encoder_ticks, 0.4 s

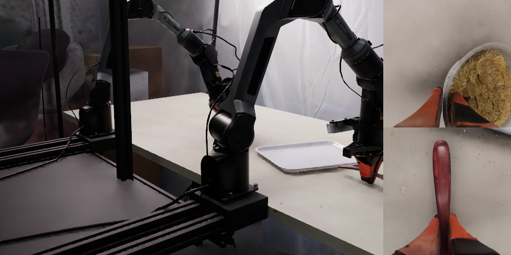R joints -21 113 -62 1 45 -107, 316 -411 21, 2 -1 -100, 100 -9 2, 7. L joints -22 111 -65 -39 44 26, 329 82 50, 4 -45 -89, -33 -85 41, 6. Camera -560 -901 377, 59 77 -26, 79 -61 0
1810,3336,1341,2063,2559,831,7,1803,3308,1311,1606,2550,2348,6

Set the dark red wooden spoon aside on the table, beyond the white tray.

1810,3345,1350,2065,2554,824,0,1800,3310,1320,1596,2531,2363,0
